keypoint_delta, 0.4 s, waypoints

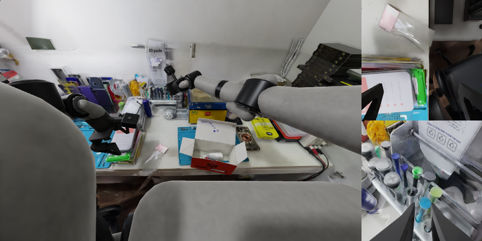R -72 394 637, -55 58 60, 73 -1 69, 19. L -209 366 249, 24 97 -1, 0 -1 -100, 89. Base. Camera 549, 0 72 70, 100 0 0

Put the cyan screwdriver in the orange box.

R501501500510499511489499491 L500500500500500505500500496 B500500500
